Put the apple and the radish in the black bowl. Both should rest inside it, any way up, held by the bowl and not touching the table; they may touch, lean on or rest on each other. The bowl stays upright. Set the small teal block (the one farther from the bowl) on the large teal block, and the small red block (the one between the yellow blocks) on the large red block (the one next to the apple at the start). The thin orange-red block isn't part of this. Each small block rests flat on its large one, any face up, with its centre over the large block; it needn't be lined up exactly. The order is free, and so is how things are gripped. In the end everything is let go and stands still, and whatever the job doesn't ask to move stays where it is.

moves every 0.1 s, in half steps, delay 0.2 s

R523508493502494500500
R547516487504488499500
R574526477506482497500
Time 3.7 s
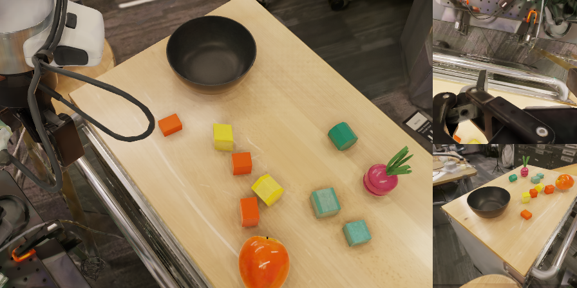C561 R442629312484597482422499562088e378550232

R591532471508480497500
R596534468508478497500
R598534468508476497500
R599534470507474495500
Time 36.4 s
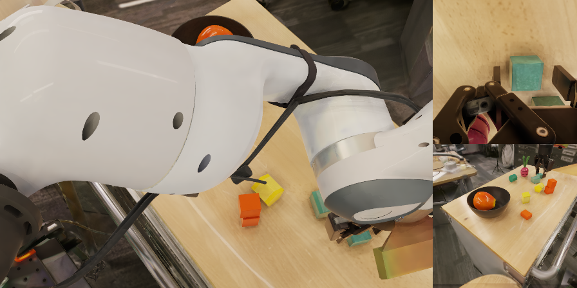C561 R555681303497600499403497475062e451565280

R502502500501500494460
R502504500501500494460
R500502498501500496461
R496502499502500498468
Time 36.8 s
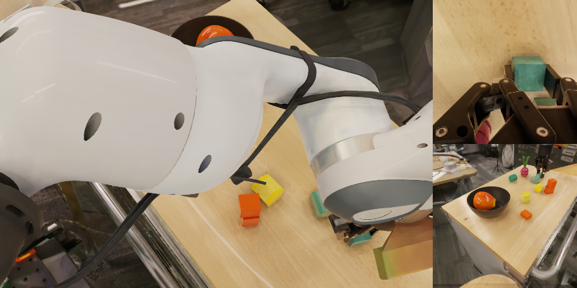C561 R556681303498600499403498475036e451565280

R494502499502500498468
R494502499500500500468
R494502499
R494502499
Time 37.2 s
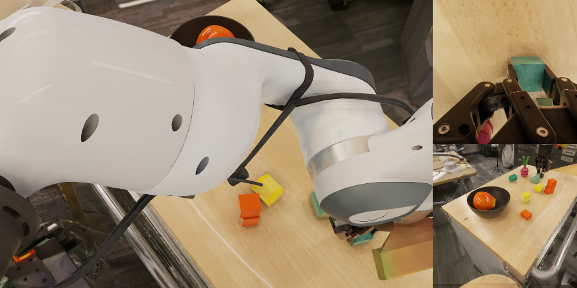C561 R556681303500600500403500475033e451564280

R494502499
R494502499
R494480499
R494458499
R492418501
R491382507
R477376525
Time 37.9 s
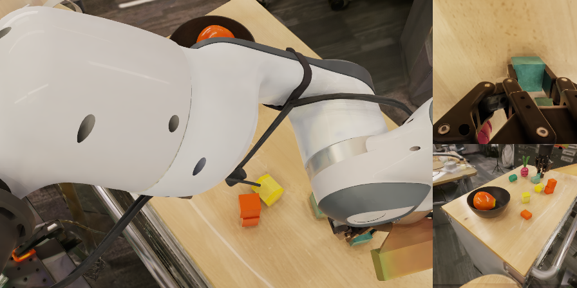C561 R555680303500600500403500475033e450563279

R465390539
R460418542
R459460540494504499490
R462490532494504501490
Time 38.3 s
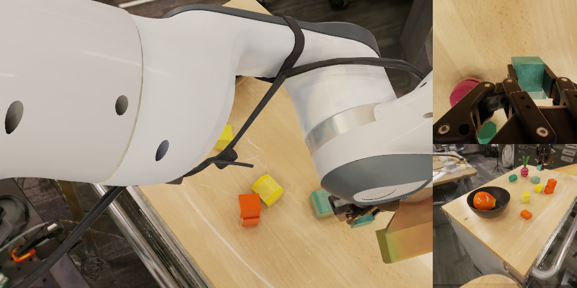C561 R552666307499600502404500473033e444559277

R469506523494506501490
R480508515494506499490
R491502509493506497490
R499498506495506495490
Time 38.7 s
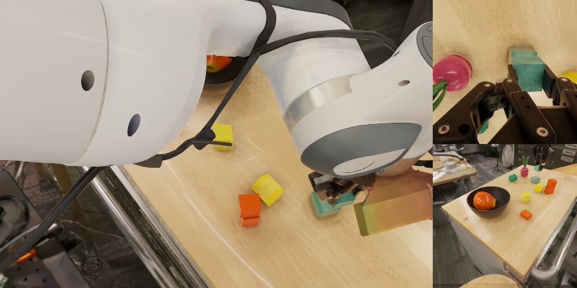C561 R545665313497600502404498472033e441557277

R505498503495506493490
R507498503495506493490
R508500503495504493490
R508500503495504495490
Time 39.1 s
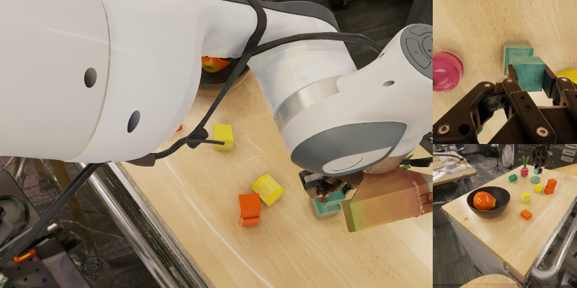C561 R543668315497600502404497473033e441557278

R508500503495504495490
R512496500495506495490
R514492500495506495490
R516488500495506495490
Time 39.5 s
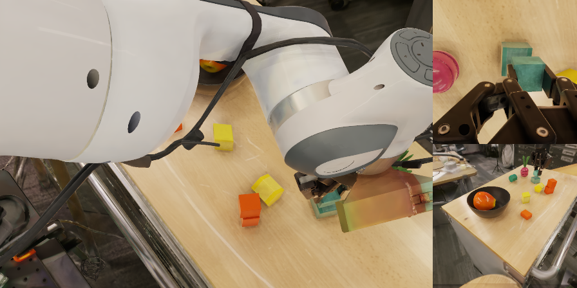C561 R542670315497600502404497473033e441557278

R518486501495506493490
R518486501495506493490
R518486501495504495490
R514488500497504494490
R512488500
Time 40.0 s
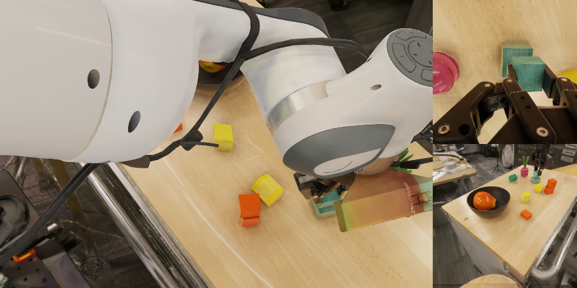C561 R542670316498600501404498474033e441557278

R510492499
R506494497
R502498498
hold
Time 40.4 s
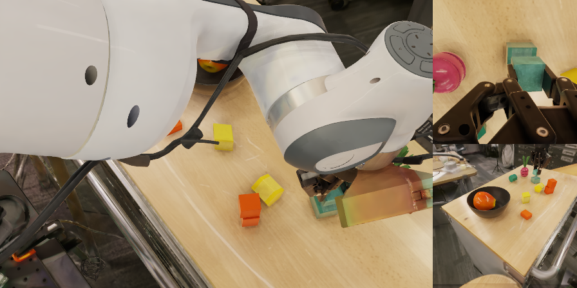C561 R544669316500600500403500475032e440557278

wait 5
R498512500
R500522502
R500528502
R503532504
R507530503
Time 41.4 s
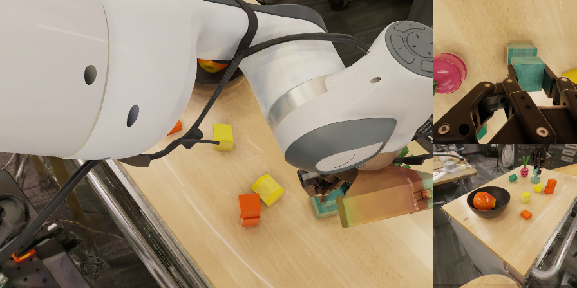C561 R544669316500600500403500475032e440557278

R507528505
R507522505
R507518505
R505514505502498500525
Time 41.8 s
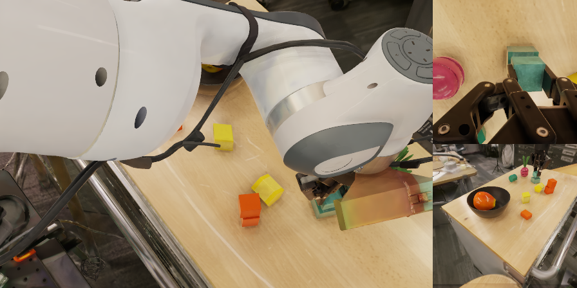C561 R544672315500600499403499475032e441557279

R505512505502498500525
R505512505502500500525
R505510505502500500517
R505510505502500502508
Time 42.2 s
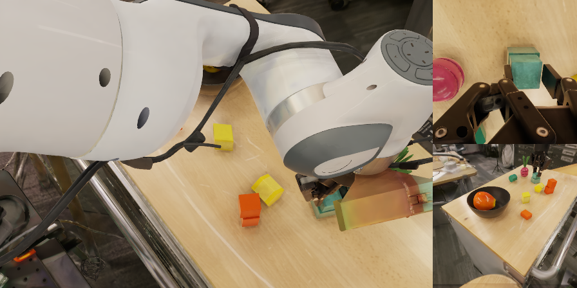C561 R544673315500600499403499475045e442558279

R503508506
R503504506
R505500507
R505498505
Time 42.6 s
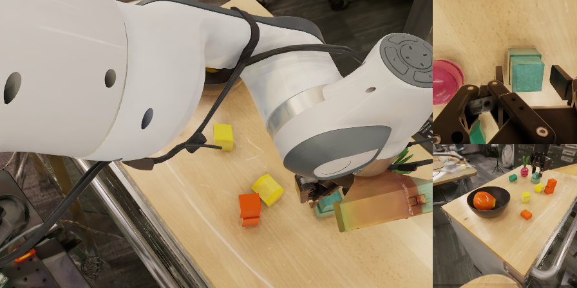C561 R544674315499600499403499475058e442558279

R505498503
hold
hold
R502470500500504500500
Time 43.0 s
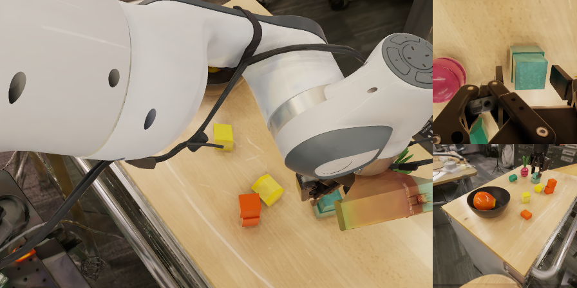C561 R544674316499600500403499476058e442559280

R502440502500508500500
R517398508498516500500
R528364510498524502500
R557354516498530502500
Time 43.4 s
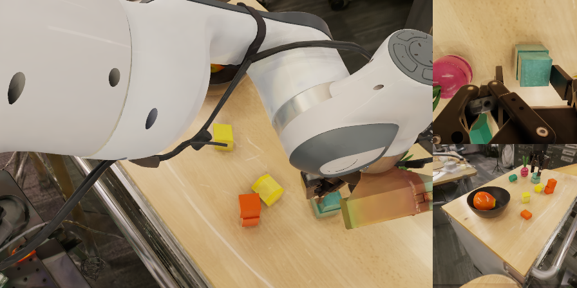C561 R546671317500600501403500476058e443559279

R581362519496532503500
R588408520494530503500
R586458520494524503500
R578498521492520503500
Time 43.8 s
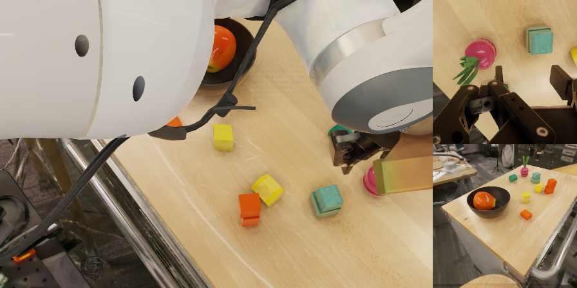C561 R554650320501600503401501487058e444559279

R565516519492518503500
R551512515494516503500
R534512509494514503500
R523510505496512503500
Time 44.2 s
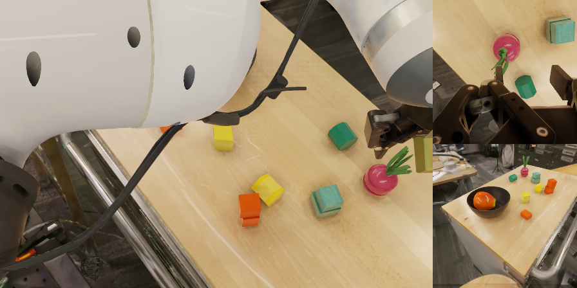C561 R565647323500600502400501494058e452566282

R514510502496512503500
R508512501496512503500
R506512501496512503500
R504512501496512503500
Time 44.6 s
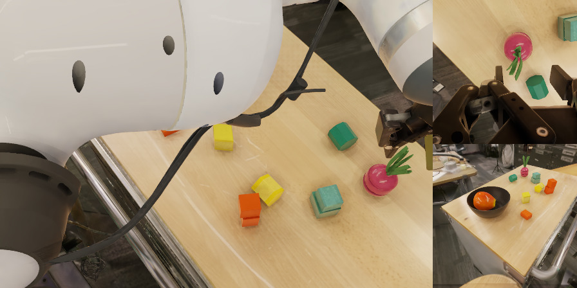C561 R569650324500600502400500496058e456571284

R504510501496510503500
R502506500496510503500
R500502498496508501500
R498498498496508501500
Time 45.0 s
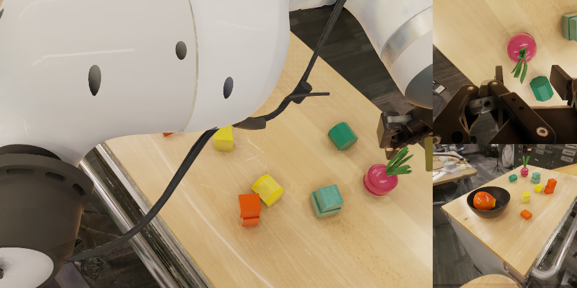C561 R570652325500600502400500498058e457573285

R496494499496508501500
R496494499496508501500
R496494499496508501500
R495496497496506501500
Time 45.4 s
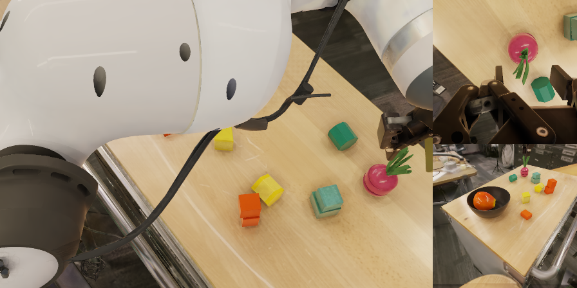C561 R570653325500600501400500498058e458574285

R495496497
R497498496
R497498496
R499500494
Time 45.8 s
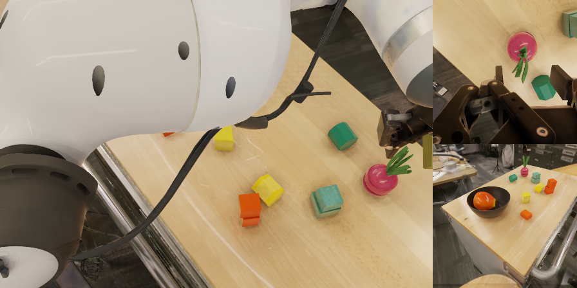C561 R570652325499600501400499501058e458574285

R501500494
R501500494
R501500496
hold
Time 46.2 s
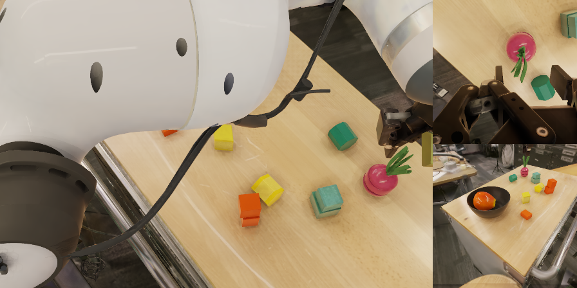C561 R570652325499600500400499502058e457574285

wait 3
R500522500
R500544500500496502500
R500562502
R500574502502494500500
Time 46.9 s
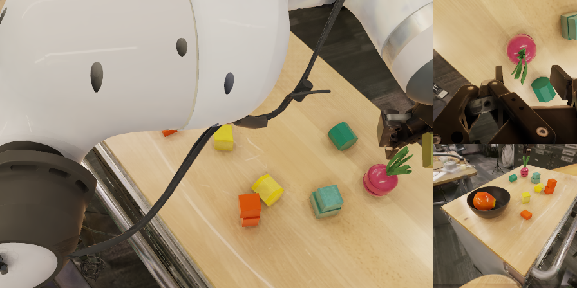C561 R570653324499600499400499502058e458574286

R503568504504492497500
R503558506503492495500
R501542508506492497500
R501530508506492497500
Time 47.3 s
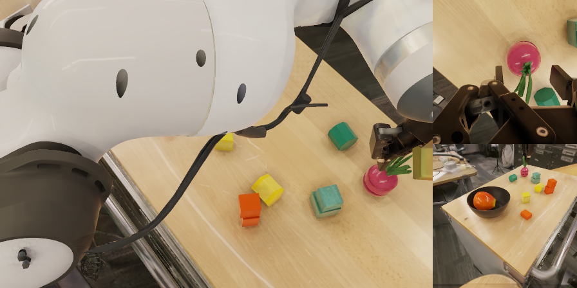C561 R570662324498600498400498501058e459576287

R501518508506494497500
R503512508505494495500
R503508508505494495460
R503506506506494497460
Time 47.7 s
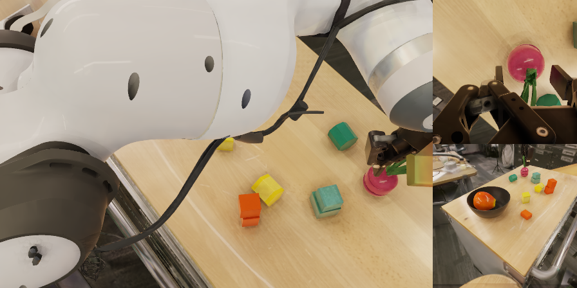C561 R569666324498600497400498501058e459577287

R501506506506494497460
R501506506506494497460
R501504504506496497466
R498502502504498499476
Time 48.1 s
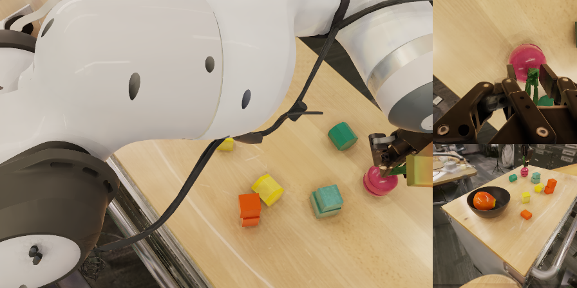C561 R570667324499600498400499500029e459577287

R496496501504498499486
R496496499504500499487
R496496499502500500487
R496496501502500502487
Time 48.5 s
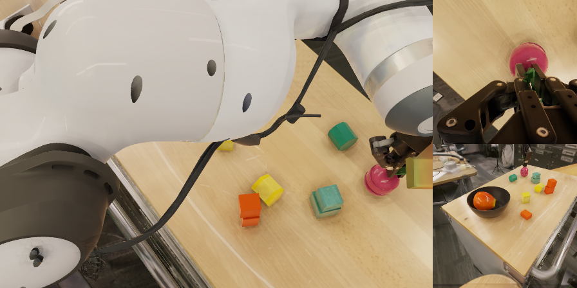C561 R570668325500600499400500498013e459577287

R496496501
R498496502
hold
hold
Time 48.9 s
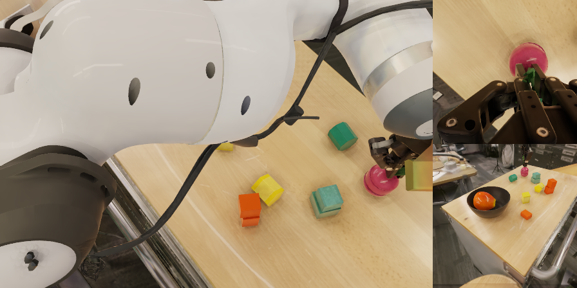C561 R570667324500600500400500498013e459576286

R486478512
R473456522
R452444535
R433438544
R420442550
R432458534494506503490
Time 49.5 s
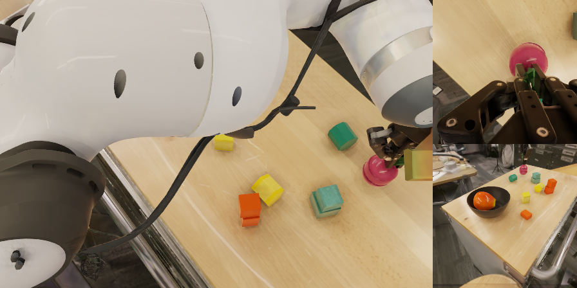C561 R568662328500600502400500496013e457574286

R432466532494506501490
R431470528492506501490
R426470533492506501490
R441474525492506499490
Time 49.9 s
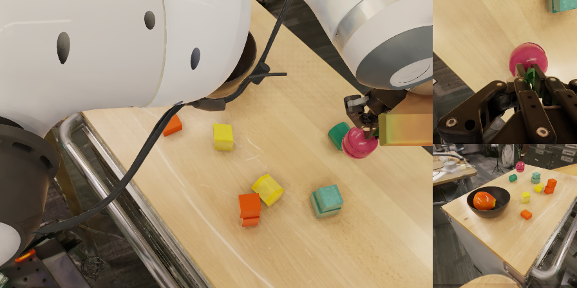C561 R558655336499600503400499495013e450568287

R439472527492506499490
R435472529492506499490
R430470534492508499490
R443476524492508499490
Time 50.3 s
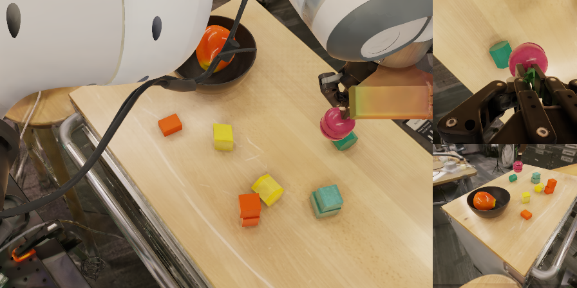C561 R549651343499600503400499495013e445563286

R439476527492506499490
R437476529492506499490
R430476534492506499490
R443480526492506497490
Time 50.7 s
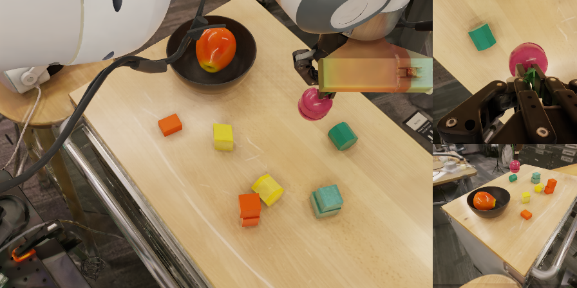C561 R540647350498600503400499495013e440560286

R441480527492506497490
R439480529492508497490
R434478536492508497490
R447482526492508497490
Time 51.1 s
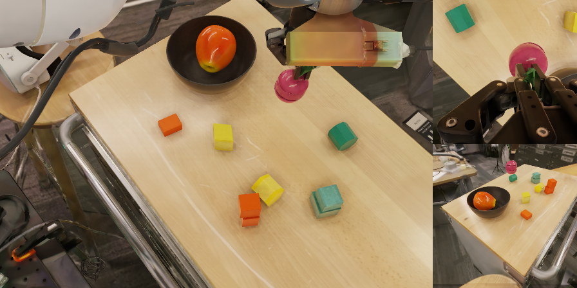C561 R530644357498600503400498495013e435557286

R443484528493506497490
R441484528493506497490
R434484536493506497490
R449488527492508497490
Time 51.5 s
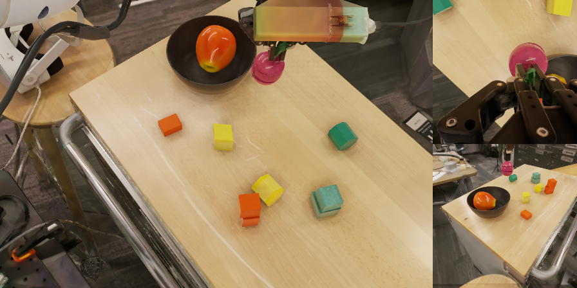C561 R520642364498600503400498495013e432555285

R453492527492508497490
R461496522492508497490
R464500519493508497490
R468500515493506497490
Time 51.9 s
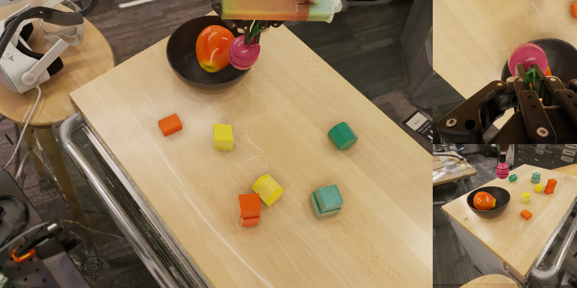C561 R511640371498600503400498495013e428554285

R475500512493506495490
R485502506493506495490
R492506503493508495490
R496510503493508495490
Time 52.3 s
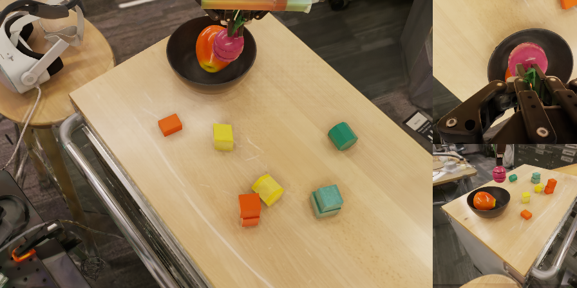C561 R505641375497600502400497495013e427553286

R498512502495508495490
R501512504495506493490
R501512506495506493490
R505510505495506493490
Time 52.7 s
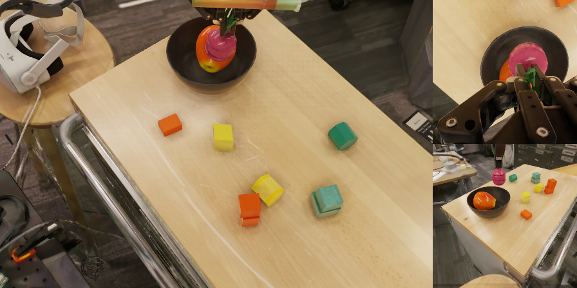C561 R502642375496600502400496495013e426553286

R508506503497508492490
R512504502497508492490
R516502500497508492490
R516502500497506492490
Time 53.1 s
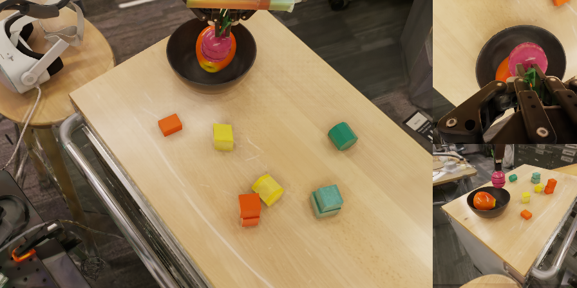C561 R500643376496600501400496495013e426553286

R516500500497506492490
R512502500497506494490
R508502501
R506502501
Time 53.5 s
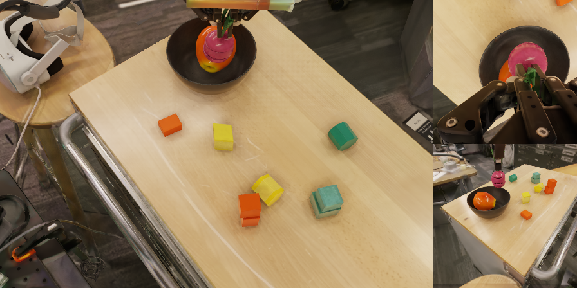C561 R501643376498600500400498497013e426553286

R506502501
R504502501
R504502501
R502502502
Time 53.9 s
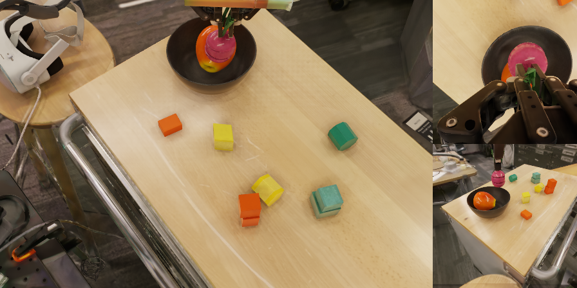C561 R502643376499600500400499498013e426553286

R503502504
R503502504
hold
hold
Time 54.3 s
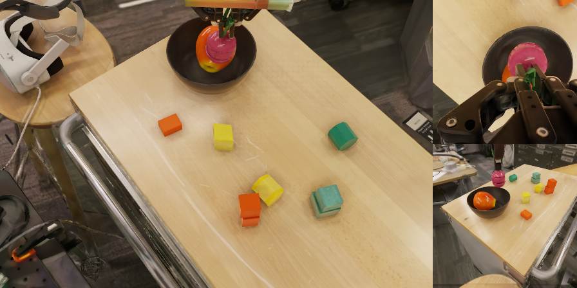C561 R502643376499600500400499499013e426553286

hold
R502498502
hold
hold
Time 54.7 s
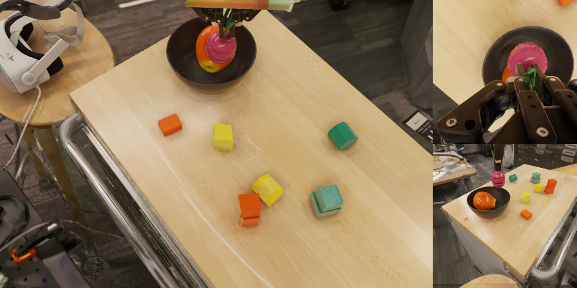C561 R502644376499600500400499499013e426553287

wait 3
R484518504
R469536510
R456554514
R446566516
R445566514
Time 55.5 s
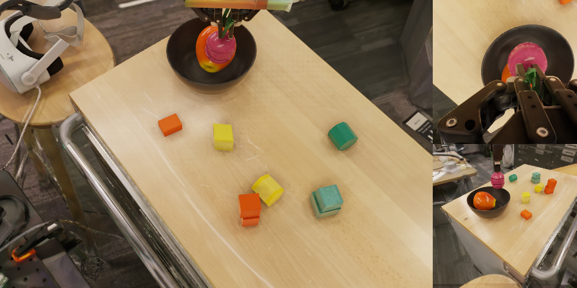C561 R501646377499600499400499498013e426554287

R449562509
R456554506
R462546503
R470540500
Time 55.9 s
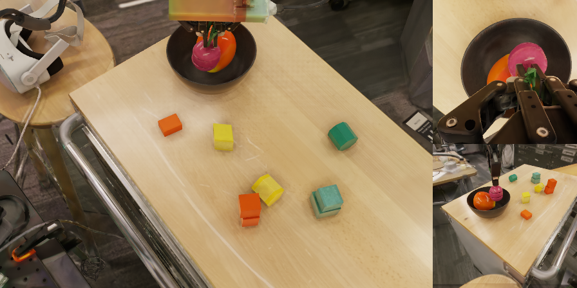C561 R495655380499600499400499497013e425554289

R474536500
R482528499
R486522498
R488514498
